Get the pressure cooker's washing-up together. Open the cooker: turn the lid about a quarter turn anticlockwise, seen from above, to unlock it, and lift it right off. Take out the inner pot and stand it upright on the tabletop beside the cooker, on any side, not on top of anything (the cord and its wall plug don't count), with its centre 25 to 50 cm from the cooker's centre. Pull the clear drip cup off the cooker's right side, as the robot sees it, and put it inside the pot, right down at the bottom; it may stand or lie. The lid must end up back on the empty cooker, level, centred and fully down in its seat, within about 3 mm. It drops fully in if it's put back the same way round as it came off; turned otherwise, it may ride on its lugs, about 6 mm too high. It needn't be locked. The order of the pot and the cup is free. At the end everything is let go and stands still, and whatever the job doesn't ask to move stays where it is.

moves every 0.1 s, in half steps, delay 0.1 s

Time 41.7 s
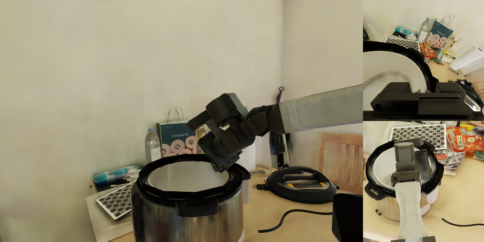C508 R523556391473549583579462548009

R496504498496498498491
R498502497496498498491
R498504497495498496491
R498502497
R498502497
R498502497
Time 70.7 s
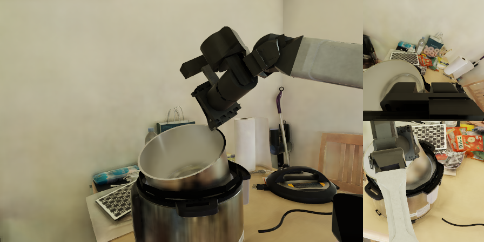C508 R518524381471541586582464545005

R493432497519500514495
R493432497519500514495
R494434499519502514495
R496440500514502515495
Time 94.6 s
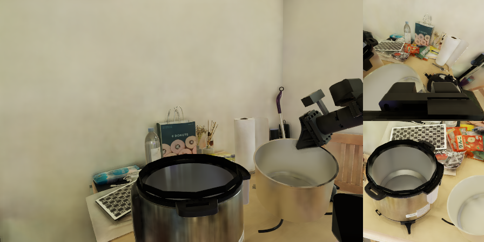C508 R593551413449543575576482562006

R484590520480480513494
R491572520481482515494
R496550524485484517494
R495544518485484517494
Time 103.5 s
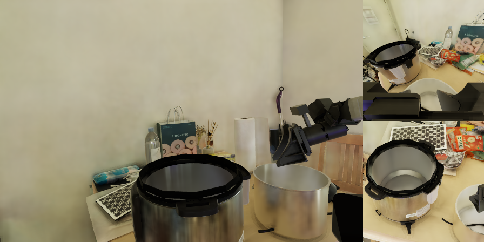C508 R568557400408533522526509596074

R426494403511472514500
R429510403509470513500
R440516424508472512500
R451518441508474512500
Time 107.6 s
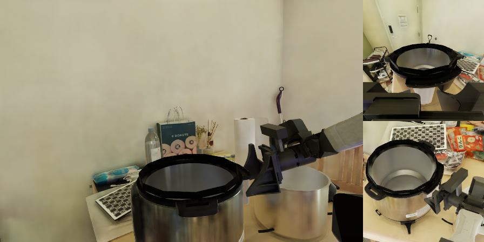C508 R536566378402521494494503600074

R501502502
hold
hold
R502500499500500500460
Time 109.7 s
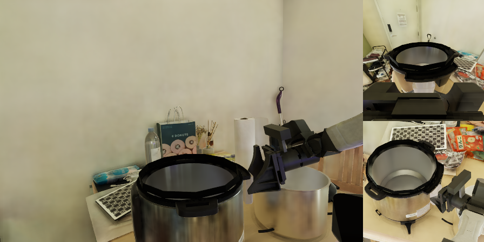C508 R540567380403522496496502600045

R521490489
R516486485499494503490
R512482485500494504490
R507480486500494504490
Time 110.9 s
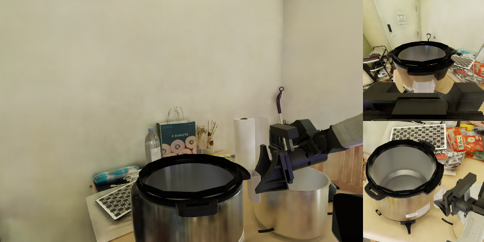C508 R544566379403522495495503600045

hold
R499496503
R499496506
R499496506
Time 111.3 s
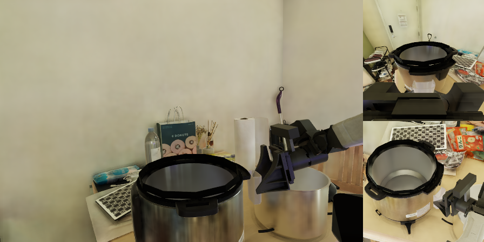C508 R544566378403522494495504600045

R499496506
hold
hold
hold
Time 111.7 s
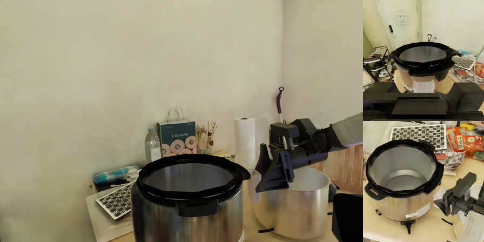C508 R544566379403522494494503600045

hold
R507460507502514499490
R516418514501526497490
R532406524497546488490
R544414536496562479490
R560446549488576470490
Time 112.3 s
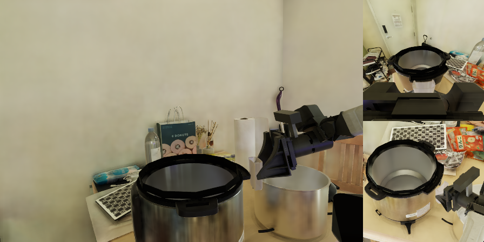C508 R547554380403524505506501600045

R573478558477584465490
R586506564470590460490
R595520563469594458490
R599530555461592458490
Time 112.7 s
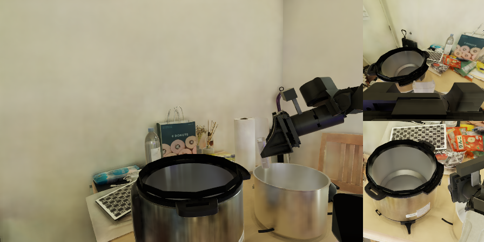C508 R555545389416538538541501591045

R598536549455590460490
R596552546449588461490
R593582542440586462490
R594616532433586462490
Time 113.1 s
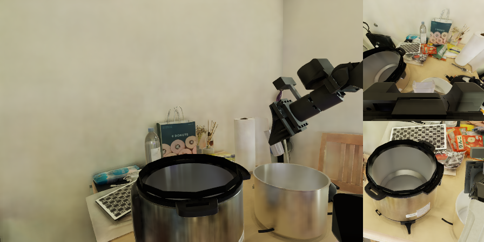C508 R568541399444556562575501567045

R596630524429586463490
R574608505446564471490
R554578487464542480490
R534552476475524487490
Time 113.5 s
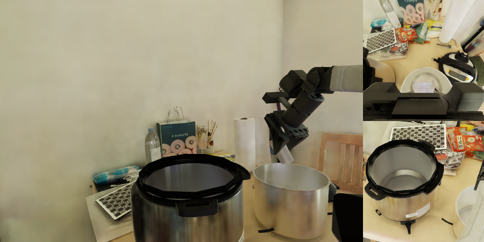C508 R578552405475577559593502537045

R518532484486514493490
R511526491490510495490
R507524496493508497490
R504522500493504497490
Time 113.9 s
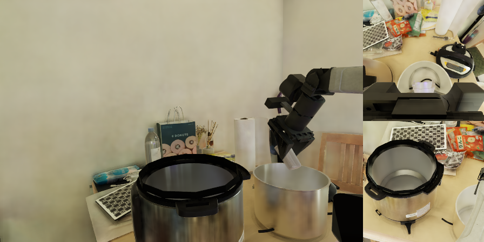C508 R580555403481581555595501531045

R500520500
R500520500
R498516501
R498508501
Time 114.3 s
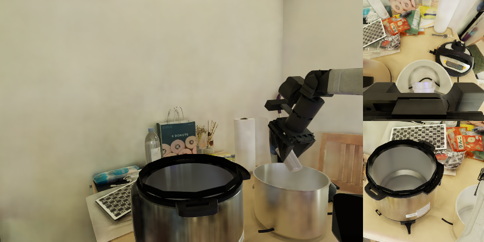C508 R581557403483583554595500530045

hold
hold
hold
R498528501
R497558502497500499490
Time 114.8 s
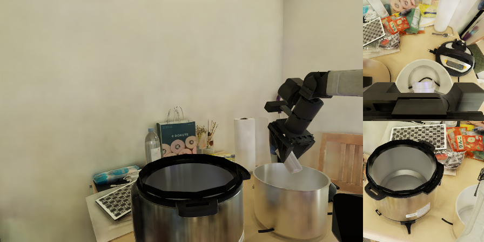C508 R581558403483583553595500530045

R497578502494500499490
R495570508
R493564519506500501490
R491556520506500501490
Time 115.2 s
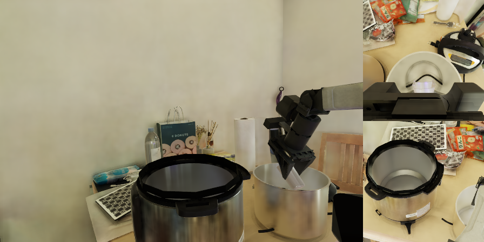C508 R582572400485587547595500530045

R491556520506500501490
R492568521503500501490
R495556515
R496562512
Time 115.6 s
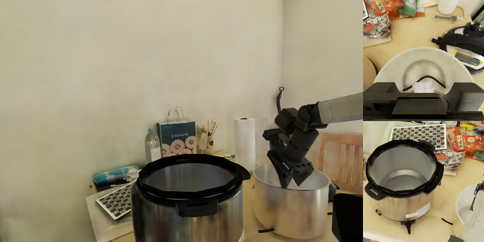C508 R581582401485588546595500530045

R495556510
R496542512507500503490
R495540515507500503490
R495536515507500503490
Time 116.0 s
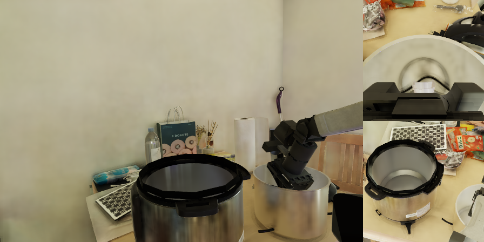C508 R582590401486589544595500530045

R494534513507500503490
R494532509
R494528509
R495524508
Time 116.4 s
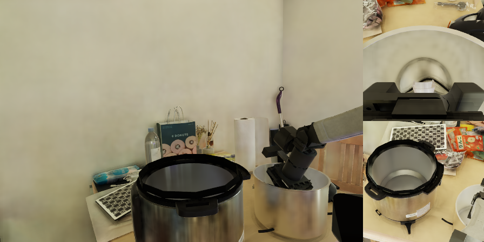C508 R581595401486588545595500530045

R495522508
R496524505
R496526505
R496520505
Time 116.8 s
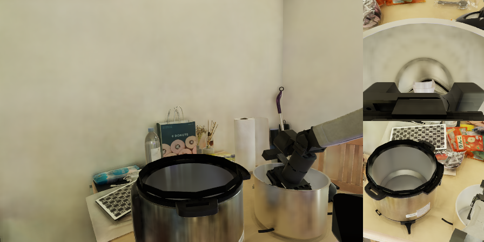C508 R581598402485588546595500530045

R496514505
R495508503
R497506502
R497506502
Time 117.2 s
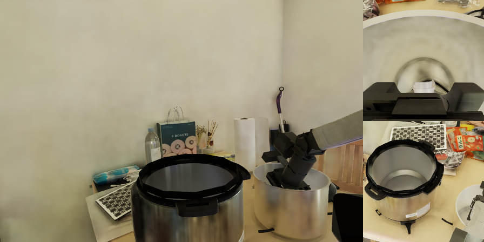C508 R581599402485588546595500530045

R498506501
hold
hold
hold
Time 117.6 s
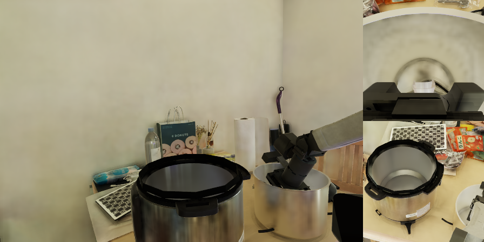C508 R581600403485587547596501530045

hold
hold
hold
R501500497499500498515
R501500497499500498515
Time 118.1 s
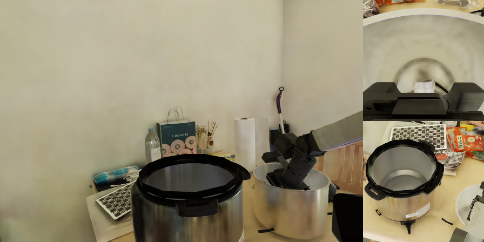C508 R581600403485587547596501529045

R502500499500500500515
hold
hold
hold
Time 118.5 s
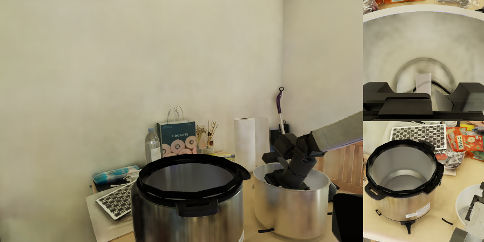C508 R581600402485587547596500529059

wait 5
R500440500
R501382497
R502332499
R501300502
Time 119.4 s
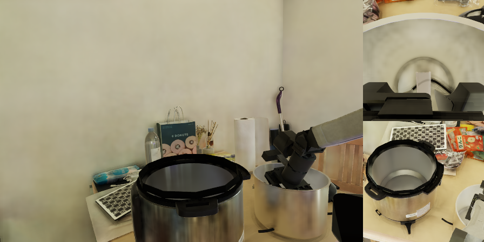C508 R581595402486588545596500529059

R504308491
R508332476
R511384465493504500476
R513430461489508502476
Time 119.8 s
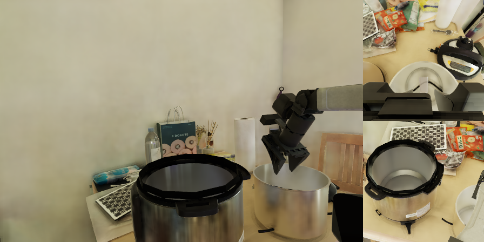C508 R580565407483583553596500529053

R517480470491524515489
R524498482495538529509
R532488506507550541500
R536456534522556550500
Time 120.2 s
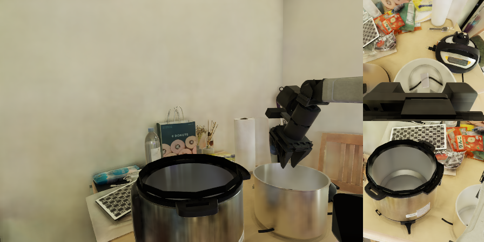C508 R582564403485585550598507518035

R535430563537560555500
R534424576541560557500
R537430581541558557500
R541440583538558556500
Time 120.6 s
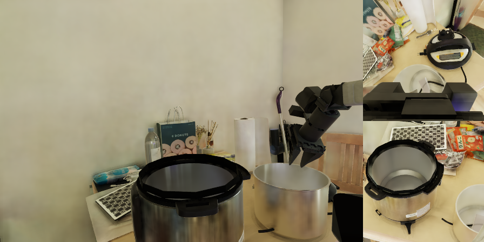C508 R591563409485577562595528488034

R546446582536558556500
R547444581536558556500
R546440580538556556500
R547444577538556556500
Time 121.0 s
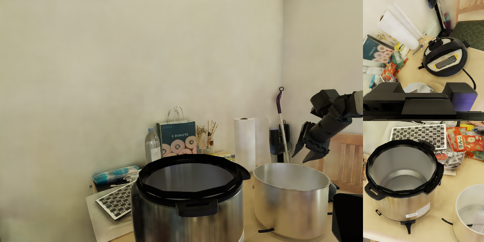C508 R599562420490565575578552466034

R551460576542550559500
R558470579546546561500
R564494585549542561500
R567510590551540562500
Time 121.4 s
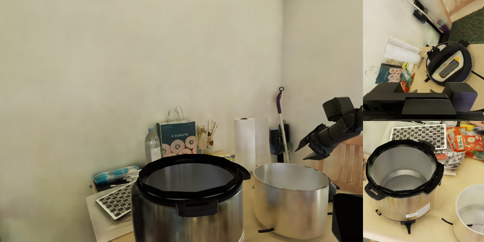C508 R607562430496550586551575459034

R557530585551538562500
R546542572550536563500
R530534550549530554500
R520516535550524544500
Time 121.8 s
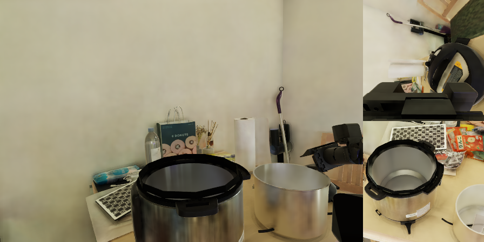C508 R616577442503532595515593467034

R514504522548516531500
R509500518545510519500
R506510513541506512500
R504524507536504508500
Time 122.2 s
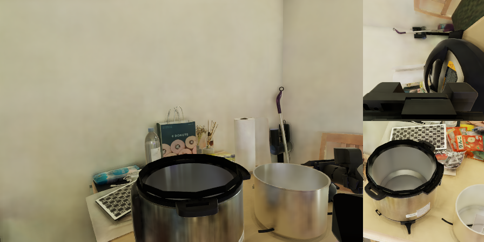C508 R618583444507518598503598482034

R504514502527502504500
R503500501518502503500
R503478501514502503500
R502470503513502501500
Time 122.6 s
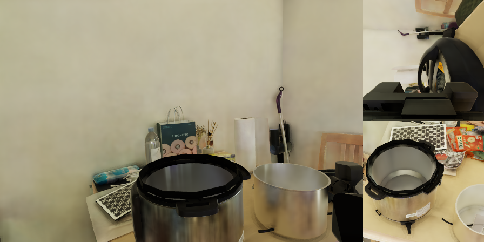C508 R618588444507509599500600490034

R504480502508502502500
R502488503
R501492502
R501496502
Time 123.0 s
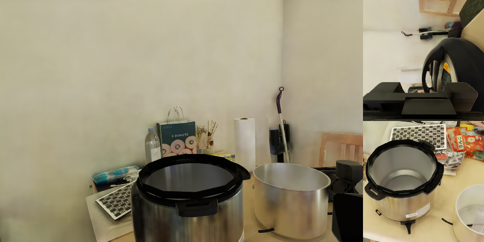C508 R618586445508505600500600495034

hold
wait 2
R501500521
R503502538
R505504552
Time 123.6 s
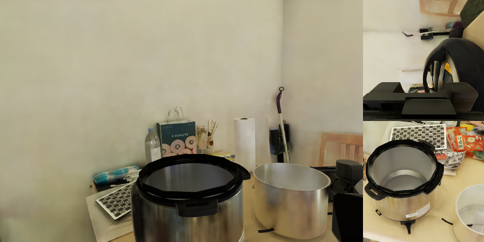C508 R619584447508503600500600497034

R504516547
R502528532490500499500
R500534526488500500500
R502532525488500500500
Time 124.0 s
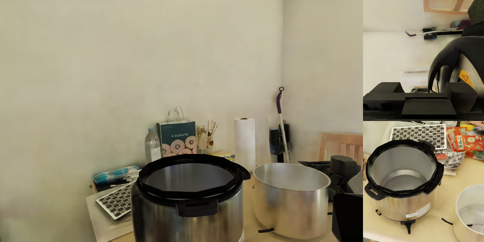C508 R619582453508500600500600500034

R502532529488500500500
R504532526487500499500
R505534523487502499500
R505534523487502499500
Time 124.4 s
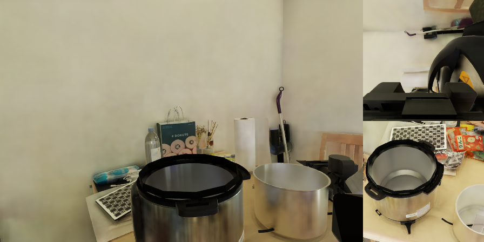C508 R619582455507500600499600501034

R504534526487502499500
R506534525487502499500
R505534518487502499500
R506536513487502499500
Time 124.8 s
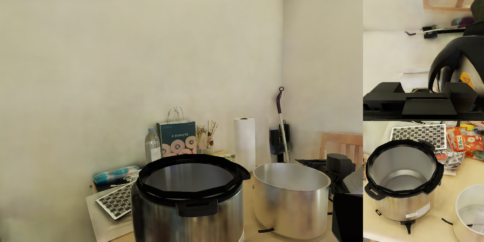C508 R619581458507499600498600501034

R505536508487504499500
R505536508489504498500
R505536508489502498500
R507536507489504498500
R505536508489504498500
R504536507489502498500
R507536507489504498500
R505536508489504498500
R504536507489502498500
R507536507489504498500
R507536507489504498500
R504536507489502498500
R505536508489504498466
R505536508489504498466
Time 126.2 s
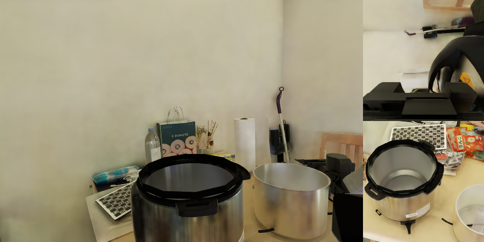C508 R619582458507500600498600500027

R504526507491502496480
R506504506
R506504506496502498500
R503504505
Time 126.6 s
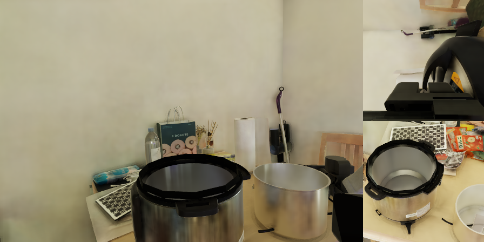C508 R619585459507503600498600497000

R503504505
R503504505
R503504505
R503504505
R503506505
R503504505
R503504505
R503504505
R503504505
R503504505
R505504504
R505504504
R502506503
R503502501492502498526
R503502498487502499526
R503504498485502498521
R503524498480502498500
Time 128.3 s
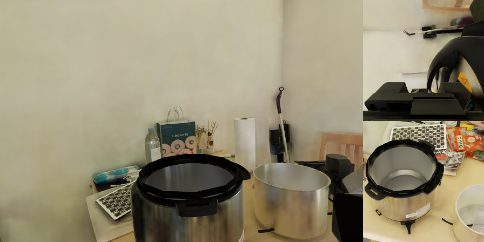C508 R619582459507501600498600499025

R502526496483502499500
R502522496483502499500
R502522496485502498500
R502522496485502498500
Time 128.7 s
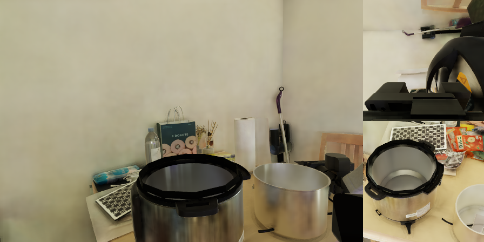C508 R619583459507503600498600497025

R502522496487502499500
R500520496492500498500
R498498497
R494476499510496501500
